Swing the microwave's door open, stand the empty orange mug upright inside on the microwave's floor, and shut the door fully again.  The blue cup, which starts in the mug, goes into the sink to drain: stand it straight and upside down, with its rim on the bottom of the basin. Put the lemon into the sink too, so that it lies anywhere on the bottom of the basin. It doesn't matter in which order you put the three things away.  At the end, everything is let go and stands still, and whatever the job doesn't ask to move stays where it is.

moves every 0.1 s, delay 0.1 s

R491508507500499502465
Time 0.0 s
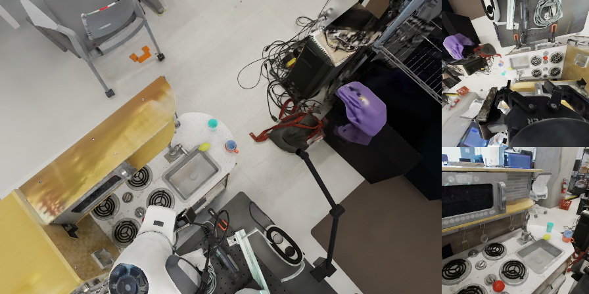C574 R460709261505595530416521449088e536645151

R483515513501498503465
R466531526502495507469
R454544535502494509479
R445555541502492511490
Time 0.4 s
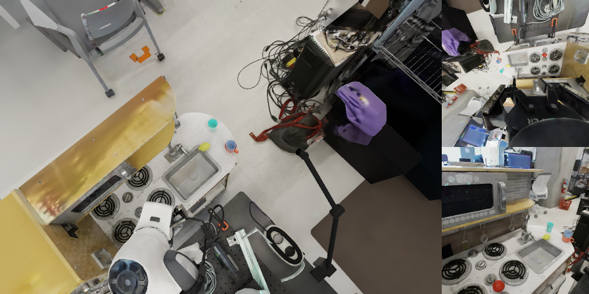C574 R454713266500594533417519447058e533643155

R440560544501492511500
R439561546501492512500
R438560548501492512500
R439557548501492512500
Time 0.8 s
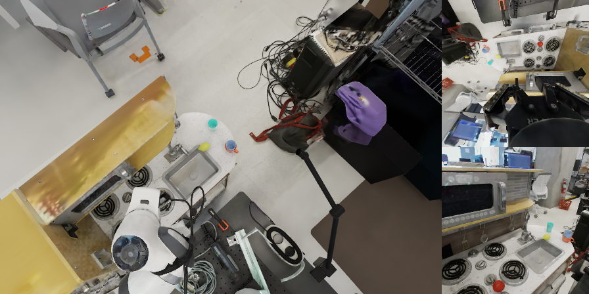C574 R437729278486593535420511441052e523638171

R439554549502491511500
R446547546502492509500
R452541541502492508500
R463530533502494506500
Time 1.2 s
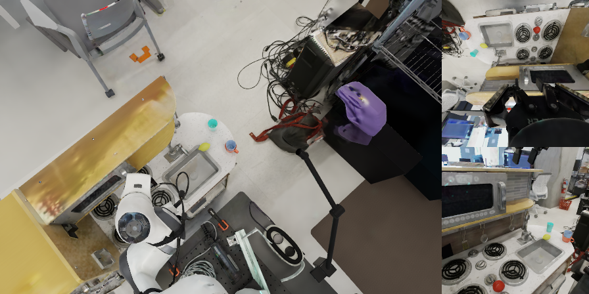C574 R420745290473590536423503436052e509637191

R472521525501495505500
R483510517501497503500
R490502510501498502500
R495498505
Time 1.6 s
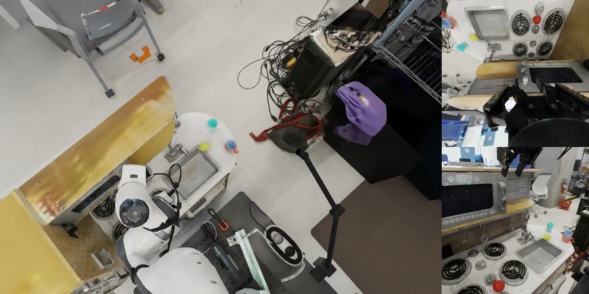C574 R412753297468588535426500433052e502640203

R498496503
R499497502
R500498501
hold
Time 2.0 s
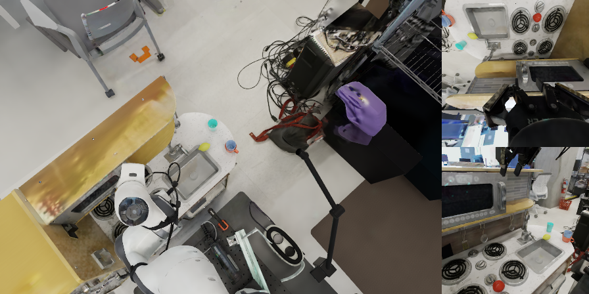C574 R412752298467588535426500433052e501640204

hold
hold
hold
R496509503
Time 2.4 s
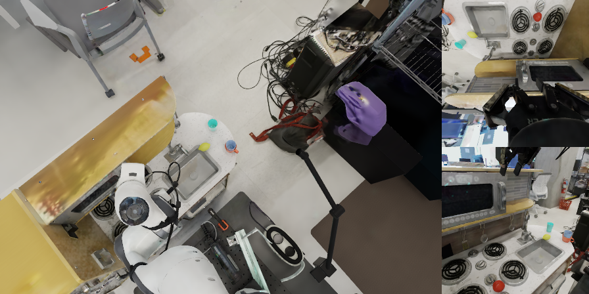C574 R411752298467587535427500432052e501640204

R492519506
R487531511
R483539515
R483537515
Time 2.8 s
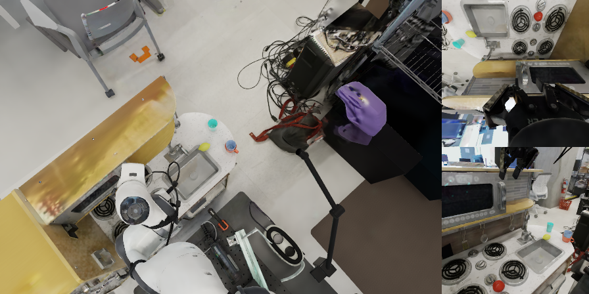C574 R410756299467587535427500431052e499642207

R484531514
R487519510
R491509507
R494502504500502500460
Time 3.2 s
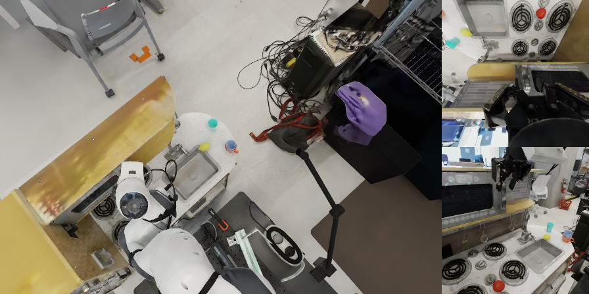C574 R407765302467588535428500431052e493646214

R497499503500502500460
R498499501500502500460
R499501501500502500462
R499501500499502500473
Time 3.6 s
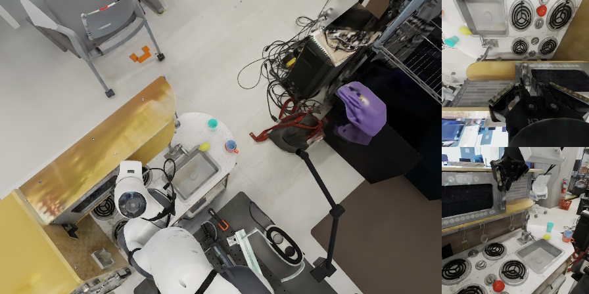C574 R406765302467587536428500431025e492646214

R499502499499501500478
R499502500499501500478
R499502500499501500478
R499502500
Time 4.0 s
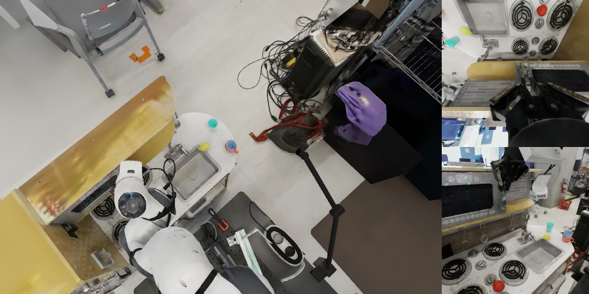C574 R406765303467587536427501431022e492646214

R499502500
R499502500
R499502500
R502502495499503500490
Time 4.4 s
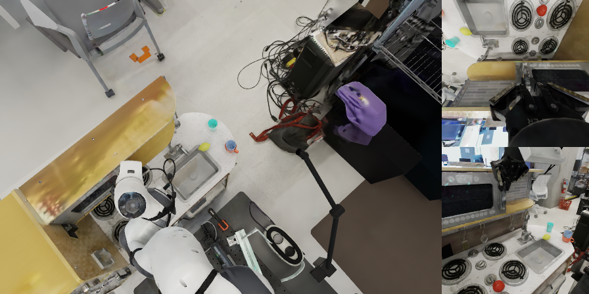C574 R406765303467587536427500432022e492646214

R506502490499505500490
R514502476499511500490
R522502463499516499490
R527502450499519499490
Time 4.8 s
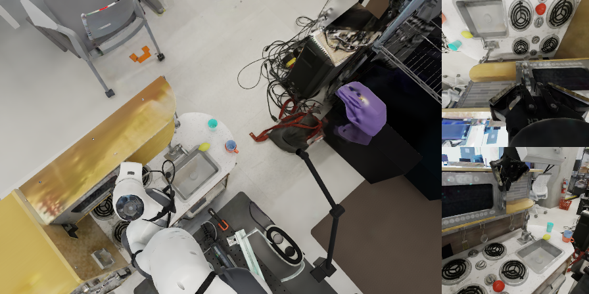C574 R407765302469587539422501437023e492646212

R527502447498518500490
R529502438497519500490
R524502446497516501490
R523502433497520501490
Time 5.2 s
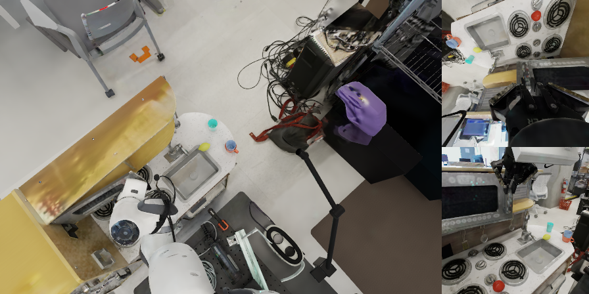C574 R413765292478587545412502453022e494642204

R523502422497525501490
R519503408497529501490
R515503399497531501490
R506503397498531502490
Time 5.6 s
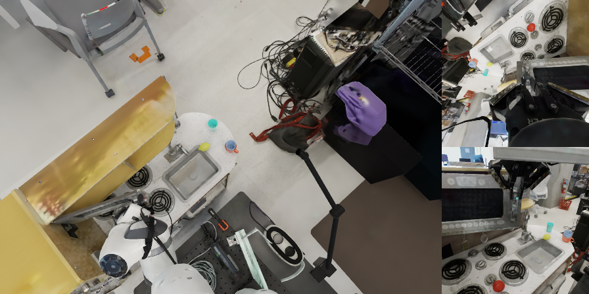C574 R419765275492586550402502480022e501639198

R498503399497529502490
R491503408497526502490
R486504418496523502490
R485504434496518502490
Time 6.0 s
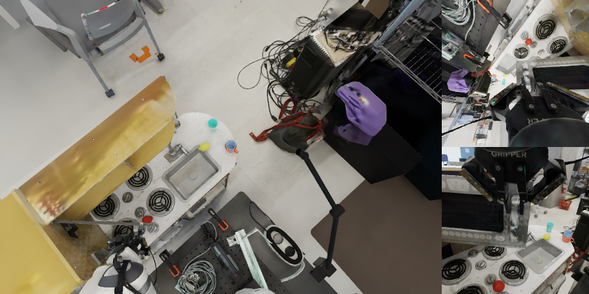C574 R419765249508586551401500514022e504637192

R485504448496514500490
R491504467497508499490
R495504480497503499490
R498504488496500499490
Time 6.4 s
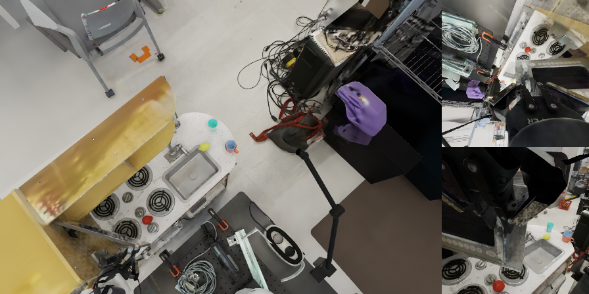C574 R415765236514586549405498530022e501638189

R499504491496498499490
R499504491496498499490
R499504491496498499490
R499504492496498499490
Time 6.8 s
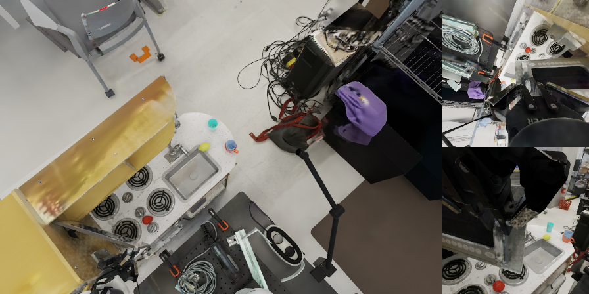C574 R415765235514586549405498531022e500638189

R500504493497498498490
R500504495497497498490
R501504496498497498490
R502504497499497498490
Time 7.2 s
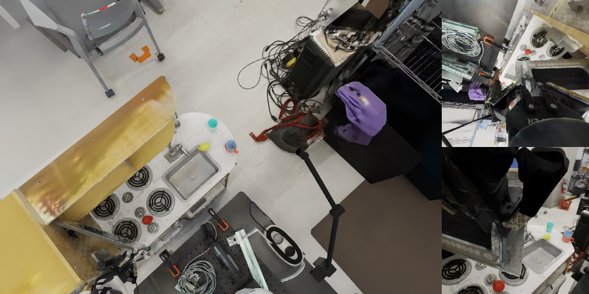C574 R414765234514587547405499532023e500638189

R502504498
R502504498
R502504498
R502504499
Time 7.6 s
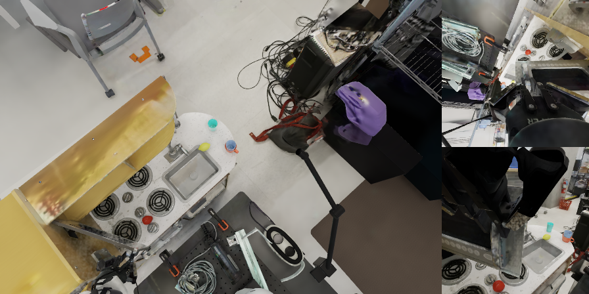C574 R414765234514587547405499531023e500638189

R502504499499499499521
R502504499499499499521
R502504499499499499521
R502502501500500500512
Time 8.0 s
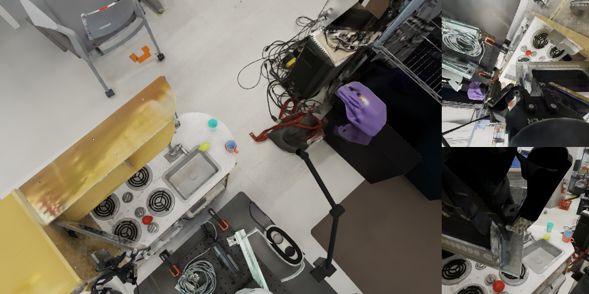C574 R414766233515588546405500530036e500638189

R501499502
R501496503
R501496503
R501496503
R501496503
R501496502
R501497501
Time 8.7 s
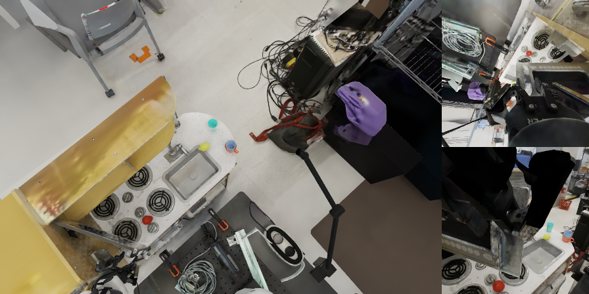C574 R414766233515588546405501530044e499638189

R501497501
R500488496
R500477491
R498456482
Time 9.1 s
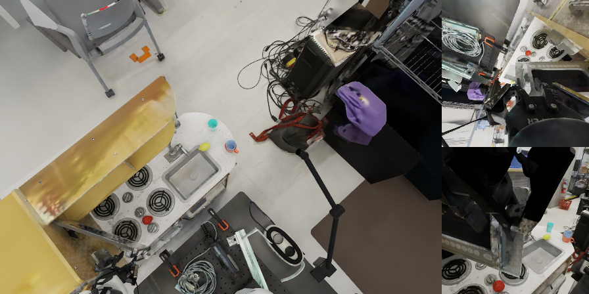C574 R414765233514588546405499530044e501638189

R498438473
R512433486
R528436502
R547459528499501497500
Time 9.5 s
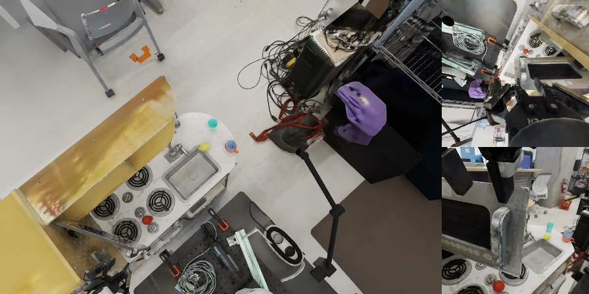C574 R413749229513587547405498530044e510637187

R560480546499503497500
R567503557499504497537
R568516562500503497537
R560529560501503498533
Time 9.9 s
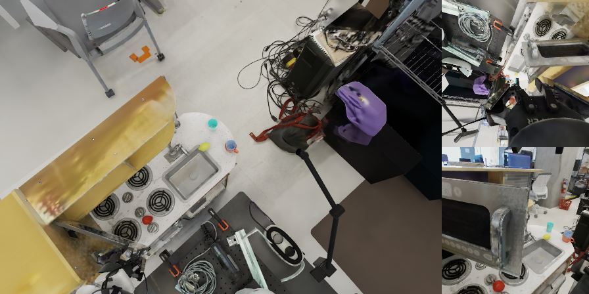C574 R428741244516587546406499535052e523636188

R553537557501502499523
R547544556502503499514
R544548556502503498500
R542551557502504497500
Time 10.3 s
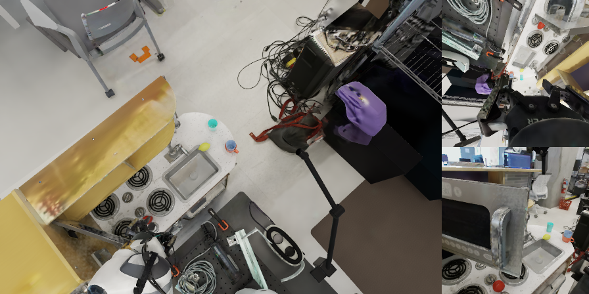C574 R445751262519587546408499539080e527637189

R540554559502505497500
R539555561503506497500
R539556562503507497500
R538556564504508496500
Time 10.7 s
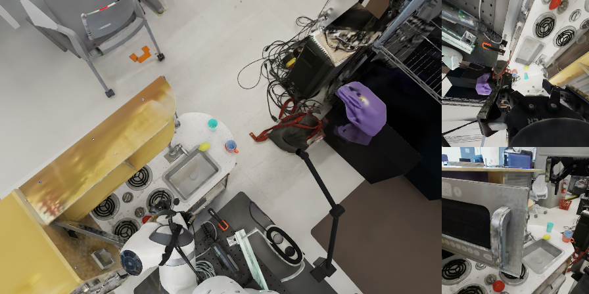C574 R459765279521586546410499543080e519637193

R537556567505508496500
R535558570507509494500
R534561571508510492500
R532564571510511489500
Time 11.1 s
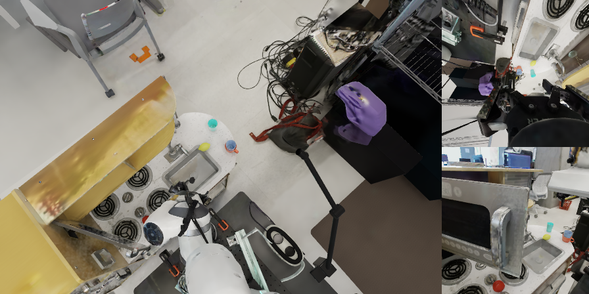C574 R472778296527584547414499551080e504640205

R530567571512512487500
R527570571514513484500
R526572572516514483500
R526573573519516479500
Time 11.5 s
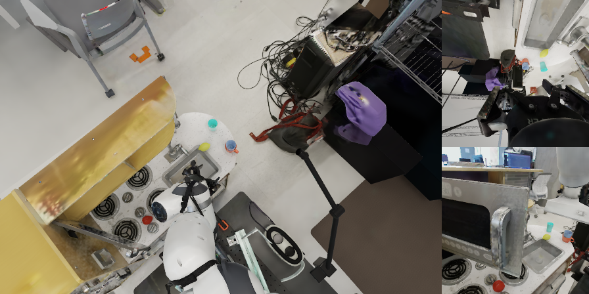C574 R483794313543576549422503563080e484653219

R526574572522517477500
R522575568522518476500
R519575564522518477500
R515569556519515480500
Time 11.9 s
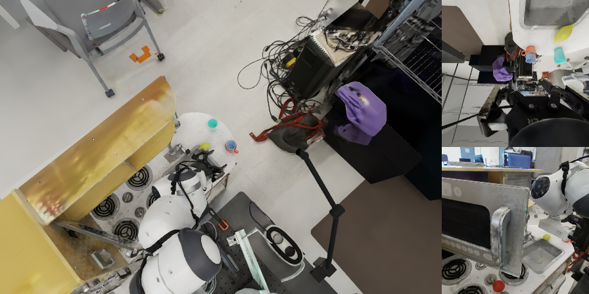C574 R493810331566555551436505577080e466679233

R513563549517513482500
R510550537513510486500e494602519
R506540528510508490500
R502527517507504493500
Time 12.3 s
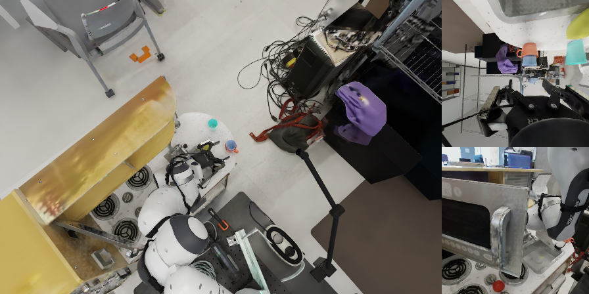C574 R498825344580536548448501586080e460707241

R499517509504502495500
R499511503502501496500
R499508499501501497500
R500507497500501497500
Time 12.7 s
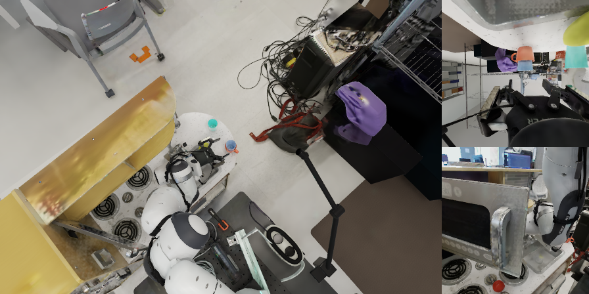C574 R498828349582531548450499586080e461717242

R501508495499501497500
R501508495499501497500
R500507495
R499505497
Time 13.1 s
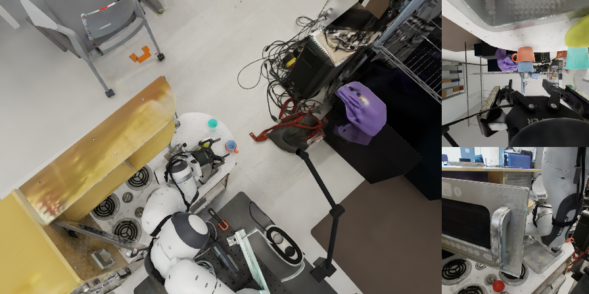C574 R498830348583529548450499587080e461719242

R498501499
R498499500
R499498500
R500498499
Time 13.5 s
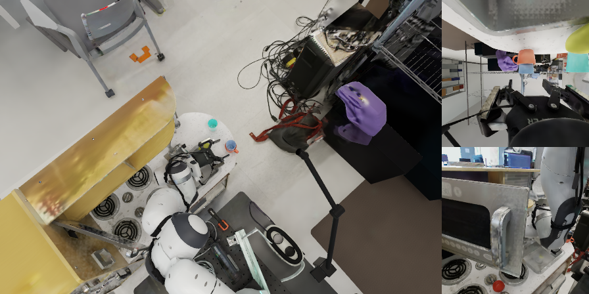C574 R498831348583529547450500587080e460721242

R501499499
R501499498
R501499498
R501499498
R501499498
R501499498
R501499498
R501499498
R501499499
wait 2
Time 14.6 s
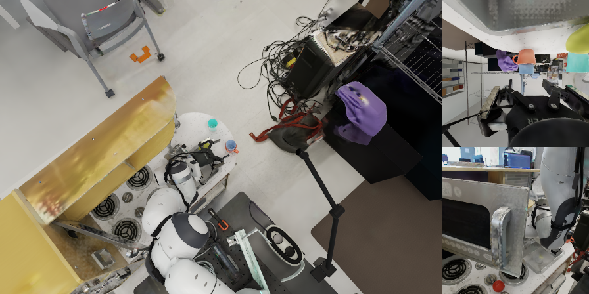C574 R498831348583529547450501587080e460720242

hold
hold
hold
hold
hold
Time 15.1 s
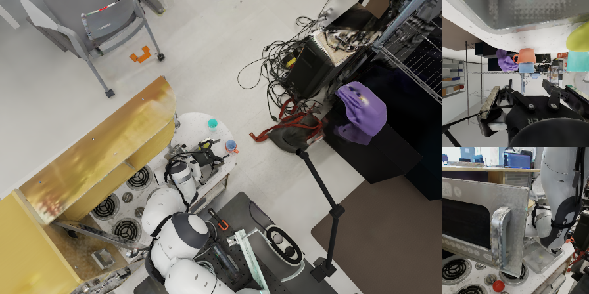C574 R498830347583529547451501587081e461720242

hold
R504508504
R509515508
R517521512
R522527518
R520527520
R515524521501497501500
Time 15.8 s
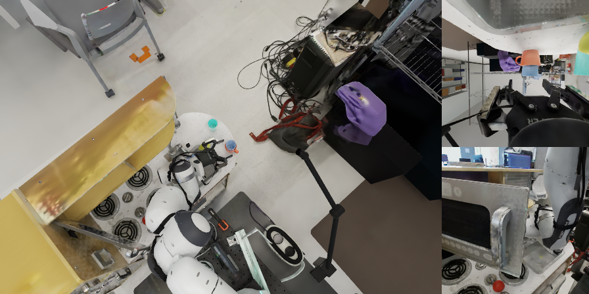C574 R503833348584529545453501588081e462722244

R507518518501496500500
R500513516501495500500
R496509514501495499500
R496507513501495499500
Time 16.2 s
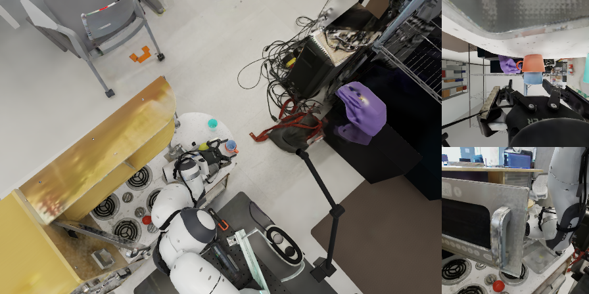C574 R507837349584531544453501589081e465725246

R497507512501496499500
R497507512501496499500
R498506511501496498460
R499505508501497499460
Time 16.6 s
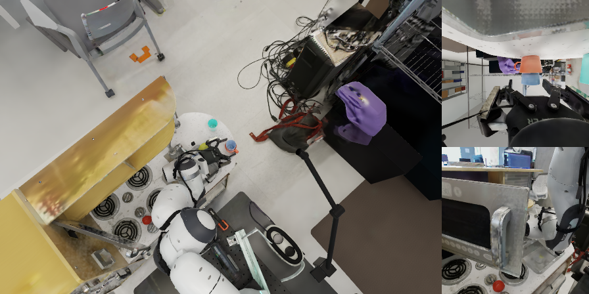C574 R506837351584530546452500588079e465726246

R500503505501498499460
R500501502500499500460
R500499501500500500460
R499498499500500500460
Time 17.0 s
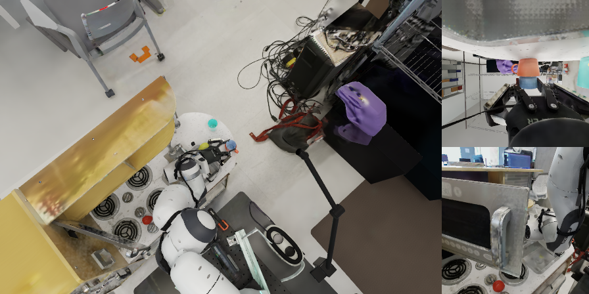C574 R506839353583529548450501586047e466729246

R500498499500501500460
R501498498500501500460
R501499498
R501499498
R501499498
R501499498
R500486496
R500474495
R499457492
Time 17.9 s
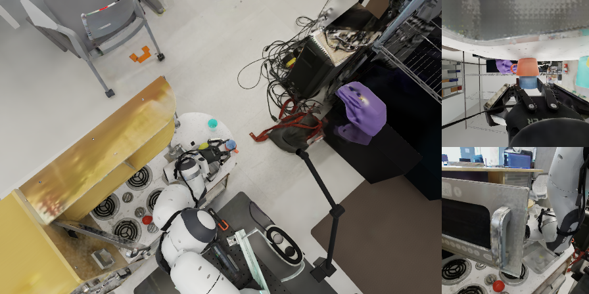C574 R506838353583529548450500586047e465728246

R497444489
R484448479494500507490
R473457470489499514490
R455478458482498525490
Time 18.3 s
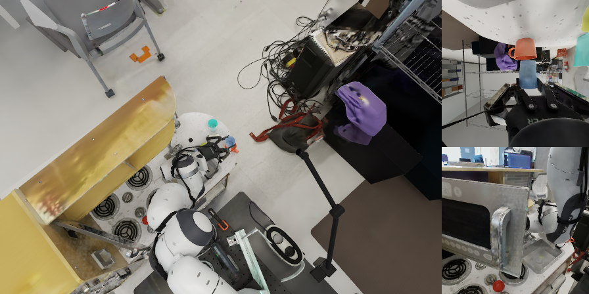C574 R503826354582530548450499586047e463717245

R443494448476498533490
R436506441472498538490
R434511440471498541490
R440517445471498541490
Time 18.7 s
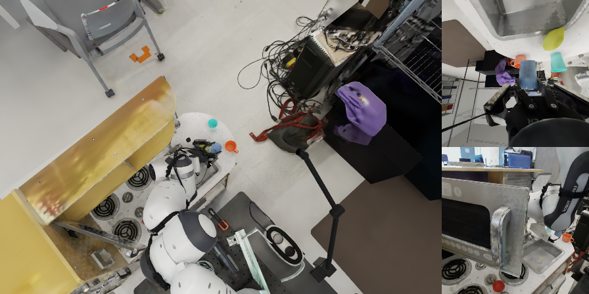C574 R486826343567562542446502584047e467697244

R446523450471498541490
R456535458472498541490
R464546465472498541490
R474557473474498540490
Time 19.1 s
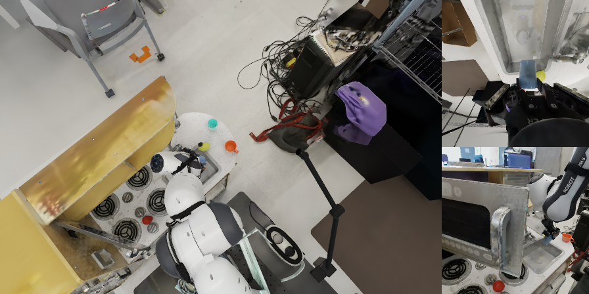C574 R468835330533592520442504581047e482688251

R481566481475498538490
R485567488479499533490
R484565495483500529490
R485556499488502521490
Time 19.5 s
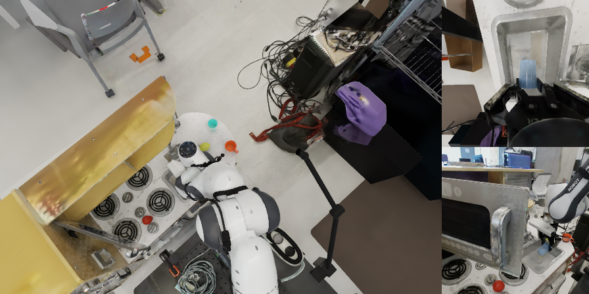C574 R464850323499600495438503578047e505697262

R485546500492502514490
R488537500495502507490e501541504
R490529499496502503490
R492519499497502501490
